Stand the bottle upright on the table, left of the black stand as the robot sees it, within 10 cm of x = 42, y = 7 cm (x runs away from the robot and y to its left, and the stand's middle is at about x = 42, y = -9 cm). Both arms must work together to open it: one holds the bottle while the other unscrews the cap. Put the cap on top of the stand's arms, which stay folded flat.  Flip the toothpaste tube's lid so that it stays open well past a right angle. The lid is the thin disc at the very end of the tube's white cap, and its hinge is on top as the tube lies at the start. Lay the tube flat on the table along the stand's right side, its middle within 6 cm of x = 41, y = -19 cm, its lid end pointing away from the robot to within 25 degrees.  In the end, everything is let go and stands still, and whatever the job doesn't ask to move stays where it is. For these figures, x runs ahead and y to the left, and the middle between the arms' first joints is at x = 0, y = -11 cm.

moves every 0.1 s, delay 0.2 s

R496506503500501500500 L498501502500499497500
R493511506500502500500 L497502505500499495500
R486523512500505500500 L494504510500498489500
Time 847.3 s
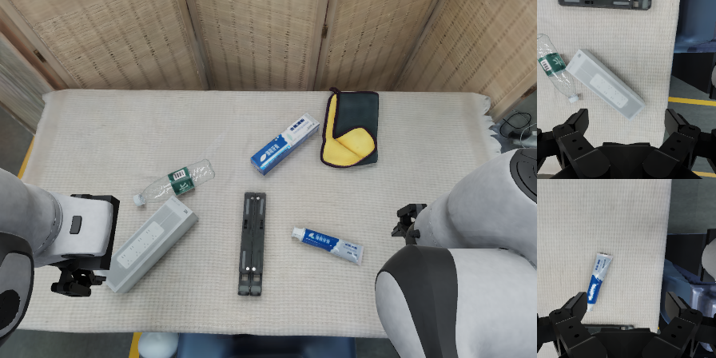C567 R557647273499600496501496400085e558559158 L431641277499600504501504400085e434561155

R479534517500507500500 L492506515501497484500
R476538517500507500500 L492508517501497484500
R475542518499508500500 L491509519500497483500
R474543519499508500500 L492509520500497482500
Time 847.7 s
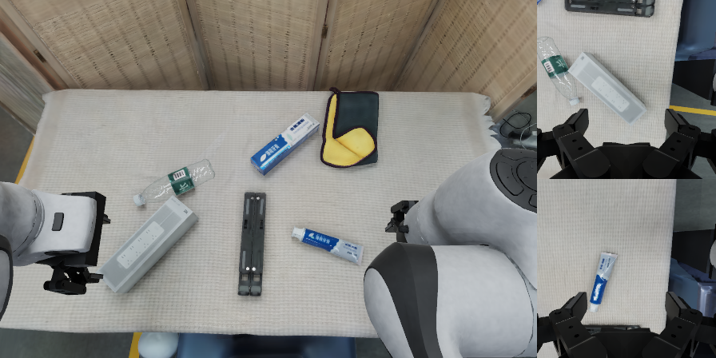C567 R554653277499600498497498400085e558558163 L428641279510599506505505400085e432560157

R474543520499509500500 L492509522500497482500
R473544520500509500500 L491509523500497482500
R473545521500509501500 L492509523500497482500
R473545520500509501500 L493509524500498482500
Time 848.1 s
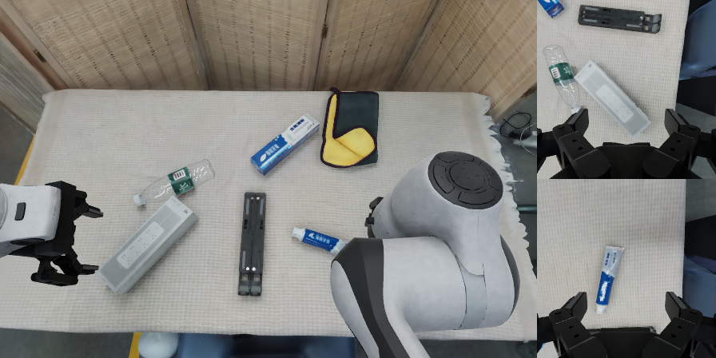C567 R547663283500600499490499401085e556554174 L425643283526596507510505401085e429558162

R473545520499509501500 L493509524501498482500
R473545521499510501500 L492509524501498482500
R472543522499510501500 L492509524501497482500
R473544523499509501500 L491509523500497482500
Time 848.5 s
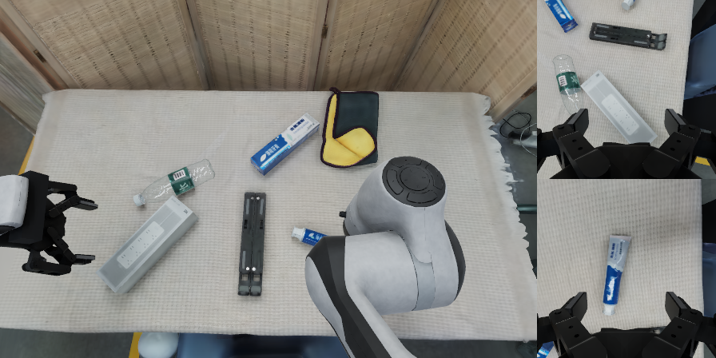C567 R540675288500600500482500402085e555552187 L422645287543590510515504401085e426556170

R474545523499508501500 L491509522500498482500
R476545521499507500500 L492508520499499483500
R482544518499505500500 L494506517499500487500
R486540514499504499500 L497505514499500491500
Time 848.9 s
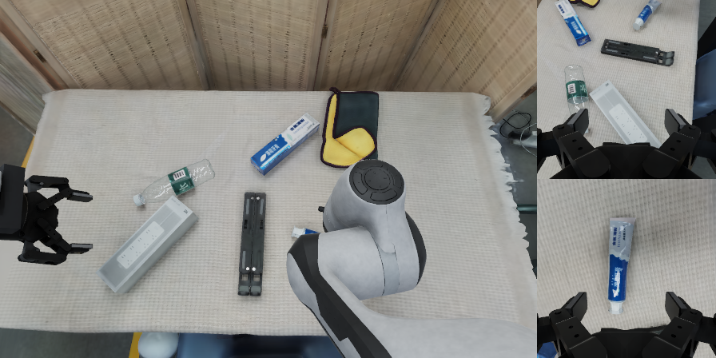C567 R533686293499600501474500403085e553553201 L418647292557581514520503402085e423554178

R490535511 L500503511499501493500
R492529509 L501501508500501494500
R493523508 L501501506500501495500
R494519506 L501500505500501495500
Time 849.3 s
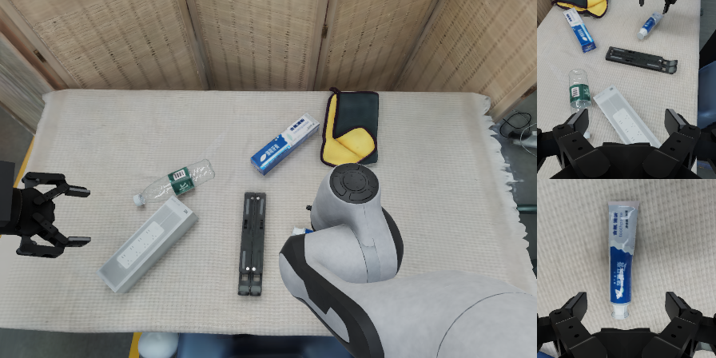C567 R530696296500600500471500404085e553554213 L417649295562577514521501402085e422553184

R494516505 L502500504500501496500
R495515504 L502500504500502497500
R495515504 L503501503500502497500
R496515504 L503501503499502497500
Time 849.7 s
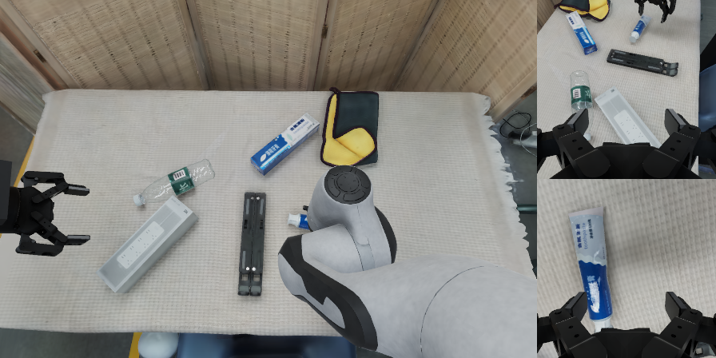C567 R529700297500600500471500404085e553556218 L416649296563576515522501402085e422553186

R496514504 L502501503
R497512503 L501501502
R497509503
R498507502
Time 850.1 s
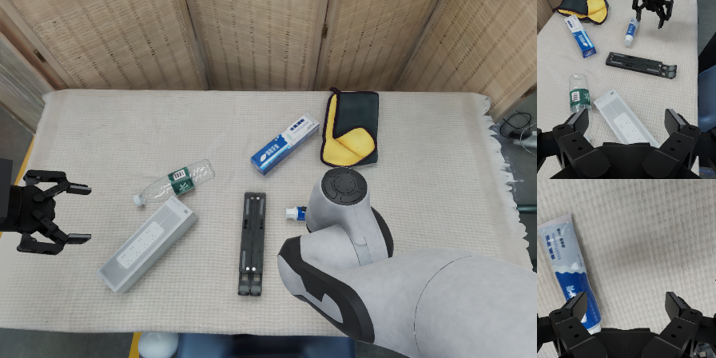C567 R529702297500600500471499404085e552557220 L417649296565575513520500402085e421553187

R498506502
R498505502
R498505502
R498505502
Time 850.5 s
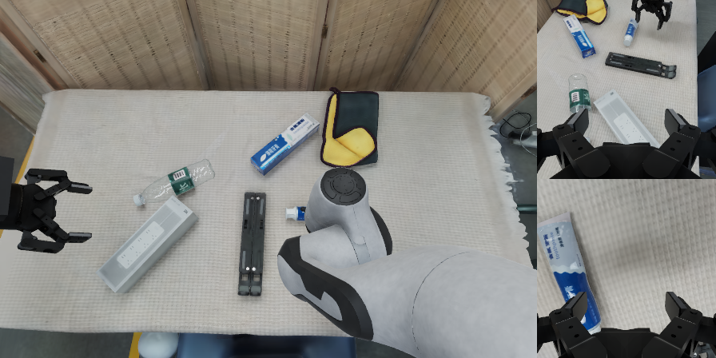C567 R528703297500600500471500404085e552557221 L417649297565574513520500402085e421553188

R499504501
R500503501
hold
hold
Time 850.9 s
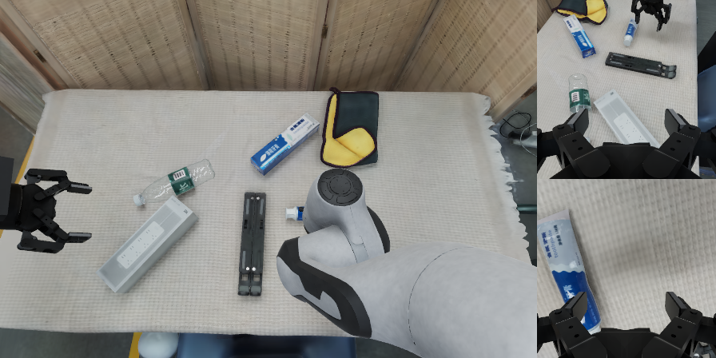C567 R528704298500600500471500404085e552558222 L417649297565574513520500402085e421553188

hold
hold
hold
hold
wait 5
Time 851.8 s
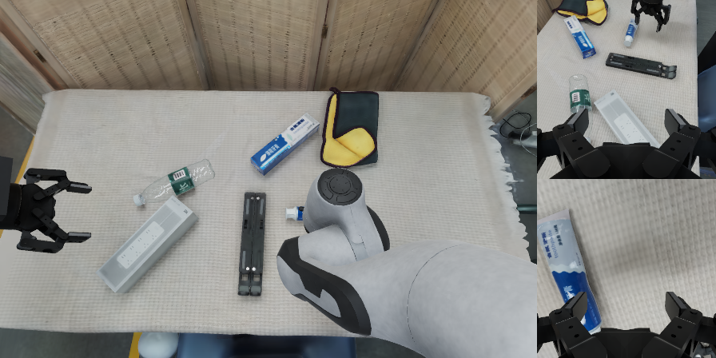C567 R528704298500600500471500404085e552558223 L417649296566574513520500402085e421553188

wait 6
R501500510500495500500
R502502521500490500500
R503504534500484501500
R503508543499480501500
R504512544498479500500
R504515543497479500500
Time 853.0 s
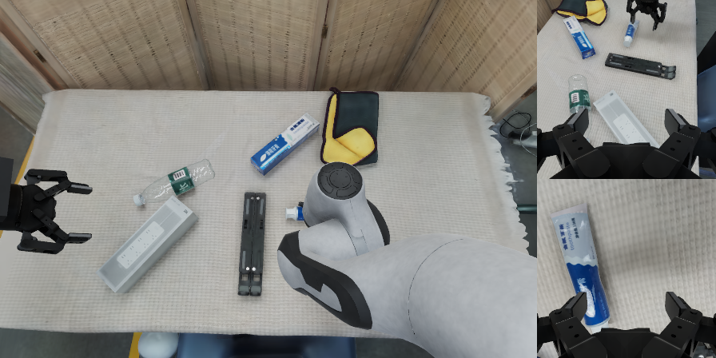C567 R528703305500600503482502402085e553559226 L417649296566574513520500402085e421553188

R505521530496485500490
R505526518496491500490
R505529509496495500493
R505531504497497501500
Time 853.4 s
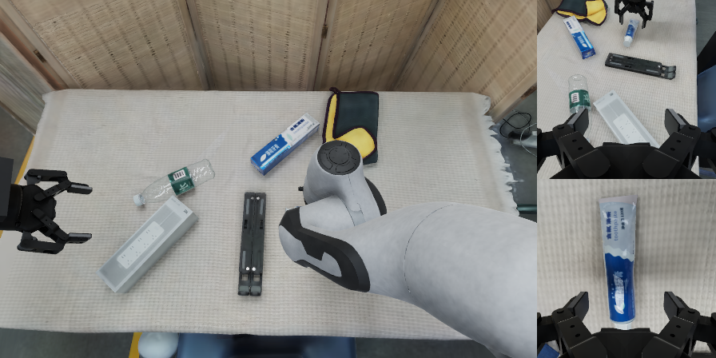C567 R529706314500600502497502400075e553563233 L417649296566574513520500402085e421553188

R504528504498497501483
R504526505499498501483
R502519505499498501487
R501513506
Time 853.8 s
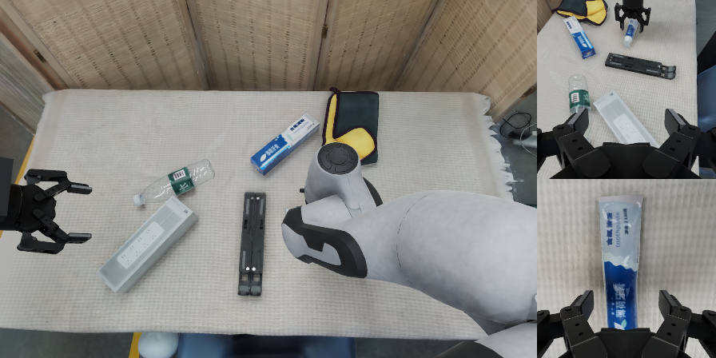C567 R531713314501600500498500400062e554566238 L417649296566574513520500402085e421553188

R499509506
R499506506
R500505505
R500506504
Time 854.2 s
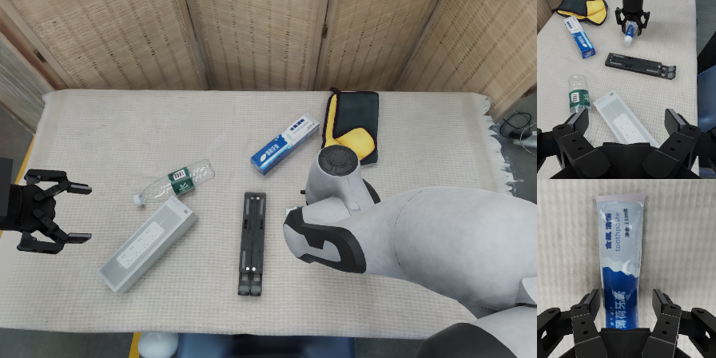C567 R531715314501600499498499400058e554567241 L417649296566574513520500402085e421553188

R500506503500499501460
R500505503500499501460
R500503502500499501460
R501501501500500500460
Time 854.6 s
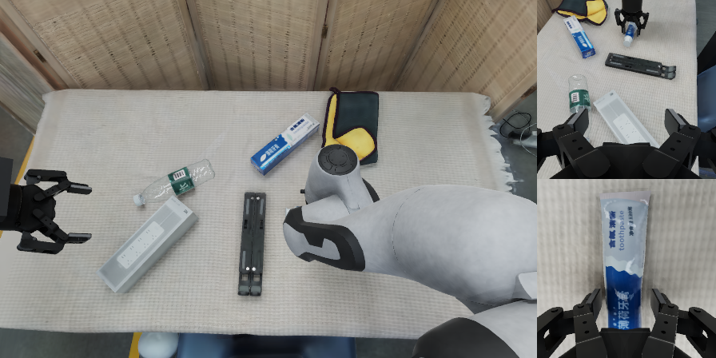C567 R531716315500600499500499400041e554568242 L417649296566574513520500402085e421553188

R500499500500500500464
R500499499500500500468
R500499499500500500468
R500499499500500500468
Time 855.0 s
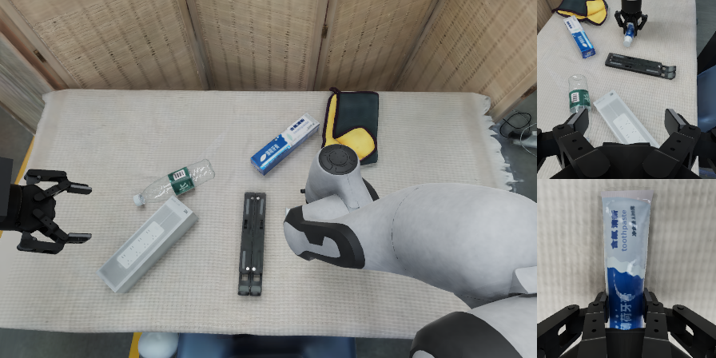C567 R531716316500600500500500400032e554568242 L417649296566574513520500402085e421553188

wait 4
R500491499
R500483499
R494469498501500501490
R488456496501500502490
R486452493
R478451488501500504490
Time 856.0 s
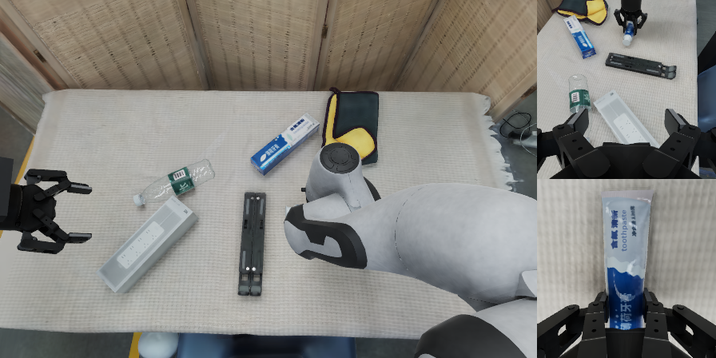C567 R530713317499600501501501400032e554567240 L417649296566574513520500402085e421553188

R472455484501500506490
R467458480501500507490
R476469481500500505490
R475470481501499505490
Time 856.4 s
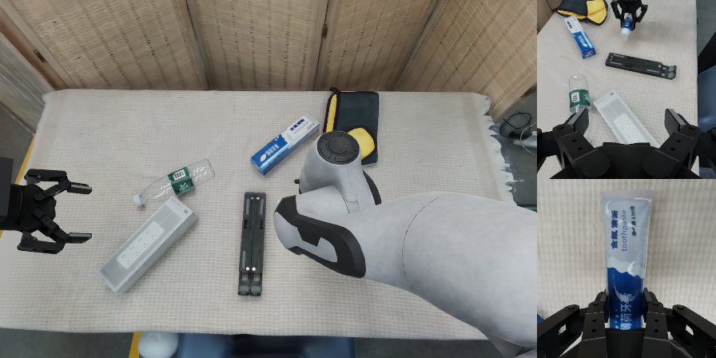C567 R521701317493600503501504400032e554562233 L417649296566574513520500402085e421553188

R473469481501499506490
R468467481502500507490
R474471482501500505490
R473470482502500505490
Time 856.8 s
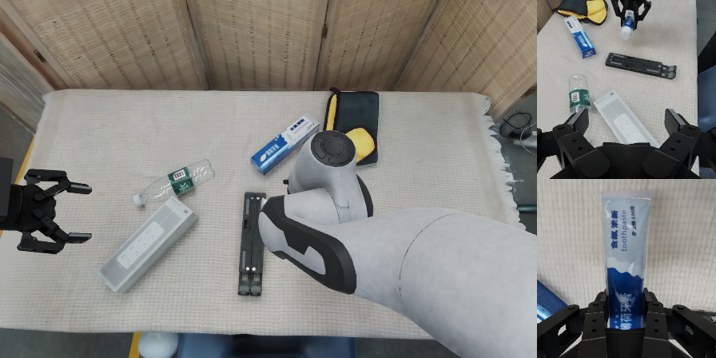C567 R513694314487599505502506400032e552559226 L417649296566574513520500402085e421553188

R471468482502500506490
R466466481502499507490
R473471482501499506490
R471470481501499506490
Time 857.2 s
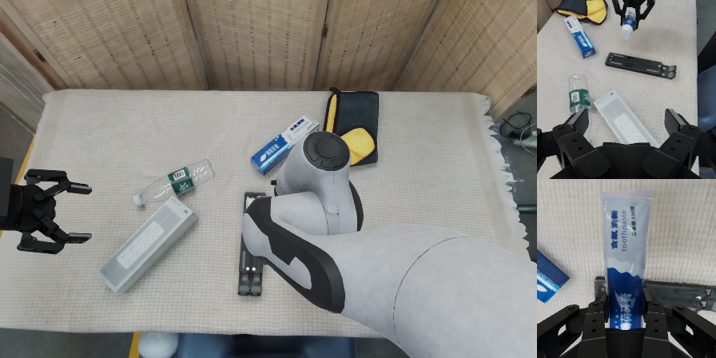C567 R504687312480598508501509400032e551557220 L417649296565574513520500402085e421553188

R469469481501499506490
R464467481502499507490
R470472482502499506490
R469470482502499507490
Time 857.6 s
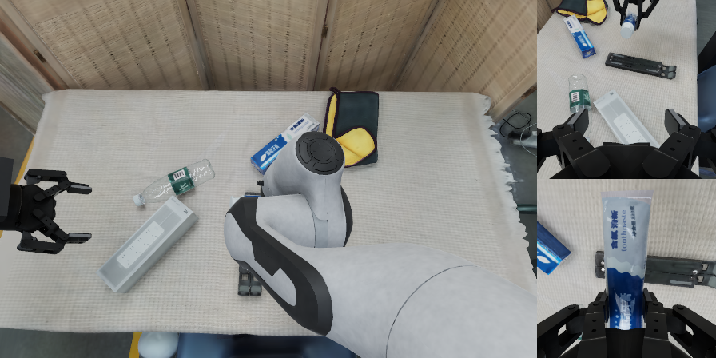C567 R495680310474596510502511401032e549555215 L417649296565574513520500402085e421553188

R468469481501499509490
R467469481501499509490
R469471482500499514490
R472473484499498519490
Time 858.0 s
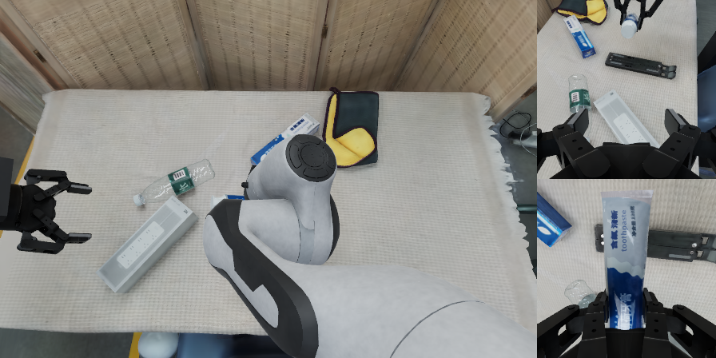C567 R485673308467593512502514401032e548554210 L417649296565574513520500402085e421553188

R479478486498497523490
R486483489497496526490
R489485491496496527490
R489486493496496528490
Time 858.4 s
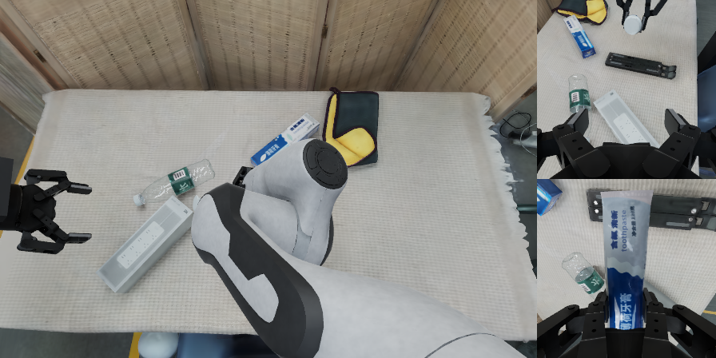C567 R479668305448585510501512401032e548554207 L417649296565574513520500402085e421553188

R487486494497496529490 L505498501501500498468
R485487495497496530490 L511497501501500495468
R485488495496496530490 L525492502502500489471
R486488497496496530490 L539486503504500482480
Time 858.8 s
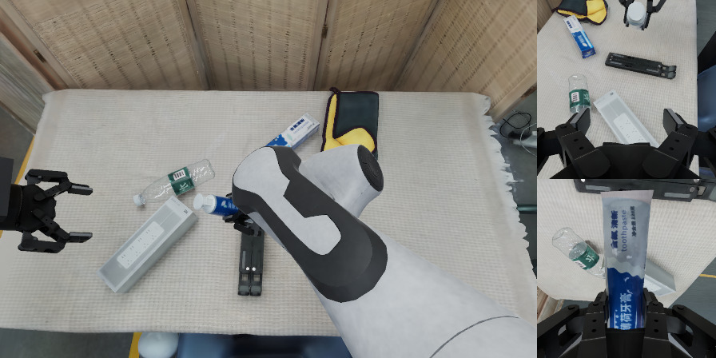C567 R477665303427569505501508400032e550554209 L417649296566574513520500402072e421553188

R486488498497496530490 L549482503505500478489
R486487500497497529490 L553480503506501476500
R487487502498498523490 L543482501505501480500
R487486503498498523490 L542481501506501479500
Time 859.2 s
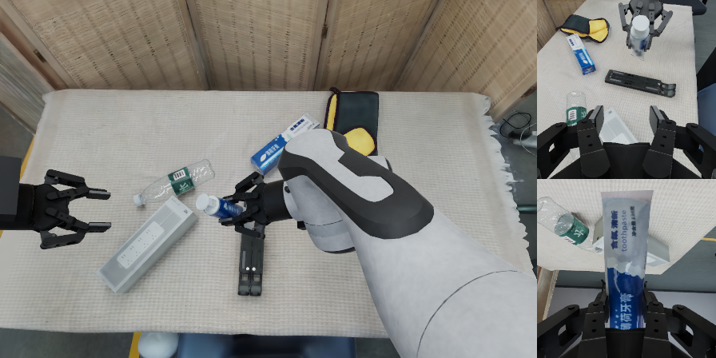C567 R476664301412547498504503400032e552555216 L428646298576563516522499402052e421553188

R486484503498498525490 L543479502507501478500
R487485503498498522490 L536481502506501480500
R489487504498498523490 L538481502506501479500
R489486505498498524490 L541479503507501478500
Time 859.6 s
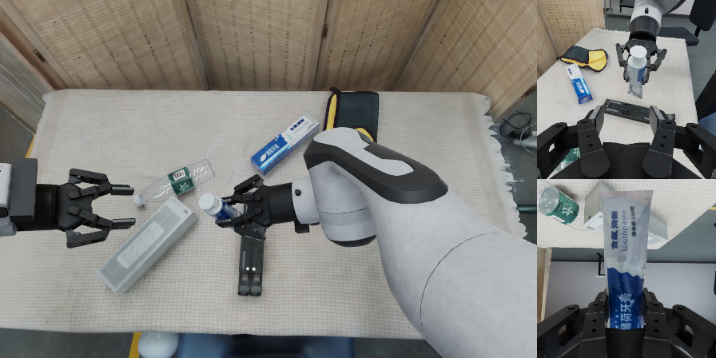C567 R474663300404529495506501400032e553558223 L440643298586548518521498402052e421553188

R489486505498499521490 L535482503506500481500
R490487506498499523490 L537482504506500480500
R490486505498499523490 L537482505506500480500
R491486505498499522490 L533483505506500481500
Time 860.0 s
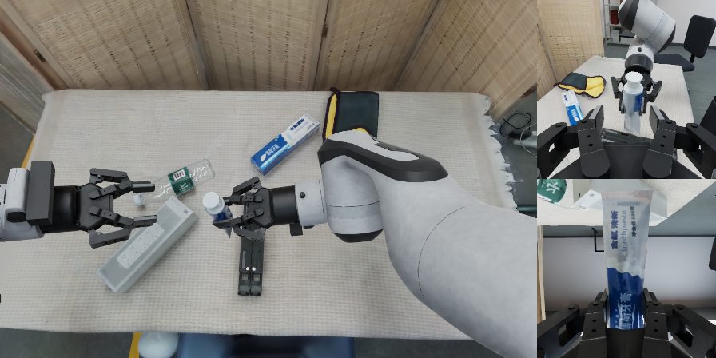C567 R472662300401511492508499400032e555562231 L451639298592533519521498402052e420553189

R492488506498499520490 L529486505506500483500
R493488506499499518490 L524487506506500484500
R493488506499499517490 L520488507505500486500
R493488506499500515490 L517489507505500487500
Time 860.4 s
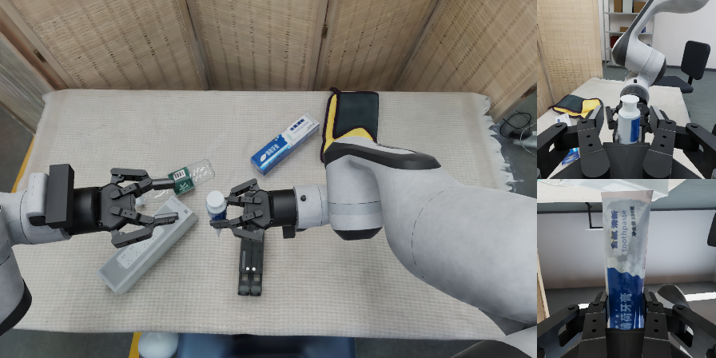C567 R471660299401494490510497401032e557566239 L461635298596518520521498402052e421553191

R494488506499500513490 L514490507505500489500
R494488505499500511490 L511491507505499490500
R495488505500500511490 L509491507504499491500
R495488504500500510490 L509491506504499491500
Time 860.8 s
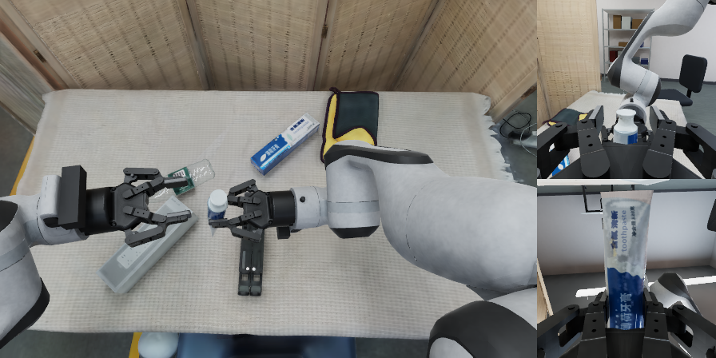C567 R470660300402484489512497401032e558570245 L466633299598510520520498402052e421553194

R495488504500500510490 L509490506504499491500
R495488504499500510490 L509491506505499492500
R495489504499501509490 L506492506504499493500
R495489504500501507490 L504493506504499494500
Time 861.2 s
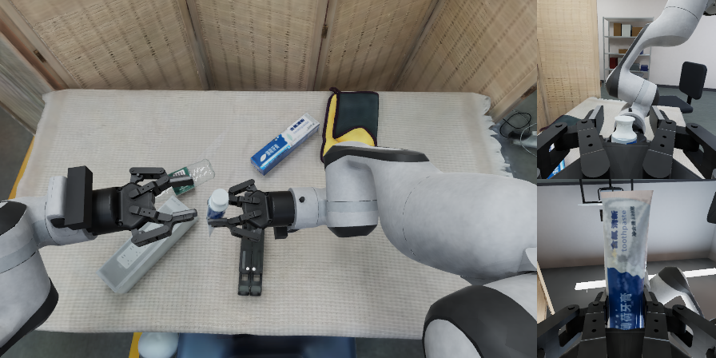C567 R470659300403480489512497401032e558572247 L469633299598506520520498402052e422553195

R495489503500501506490 L502494506504499495500
R496489503500501505490 L501494506504499495500
R496488503500501505490 L501494506504499495500
R496491502500501504490 L501494506504499495500
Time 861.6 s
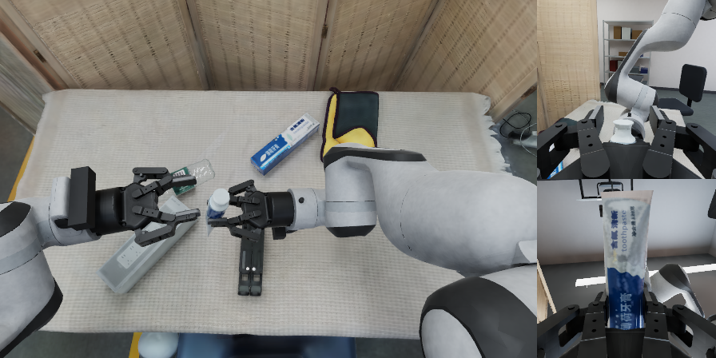C567 R470659300403477489512496401032e559573248 L469632299598505520520498402052e422553196

R497495501 L500496506503499497500
R499498500 L500498505
L500498504
L500498503
